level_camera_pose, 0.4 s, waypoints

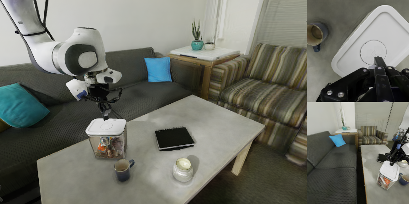R -213 368 543, -1 100 0, -59 -1 81, 0. Camera 572, -1 48 88, 100 2 0
R447592386499600500441499581000

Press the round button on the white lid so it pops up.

R447593386500600500441500581000
